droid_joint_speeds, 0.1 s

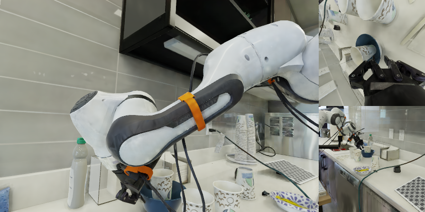R joints 16 41 21 -80 -52 95 38, 646 211 80, 14 -64 -76, -20 73 -65, 40. Camera 237 531 316, 75 -65 7, -66 -75 6

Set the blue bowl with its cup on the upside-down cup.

[-0.04, -0.02, 0.01, -0.06, 0.00, 0.07, 0.02, 1.00]
